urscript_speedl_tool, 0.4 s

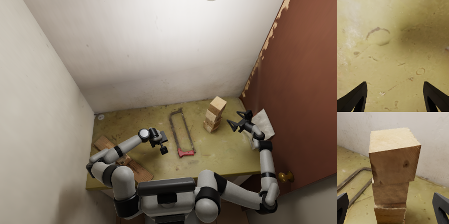R 365 1006 620, -63 21 75, 76 1 65, 89. L -98 1181 535, -4 99 10, -90 1 -43, 61. Camera 1304, -2 84 55, 100 3 0

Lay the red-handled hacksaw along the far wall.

speedl(in_tool([0.000, 0.000, 0.000, 0.00, 0.00, 0.00]), a=5) # right
rq_move(1) # right
speedl(in_tool([0.025, -0.218, 0.037, 0.03, -0.07, 0.30]), a=5) # left
rq_move(107) # left
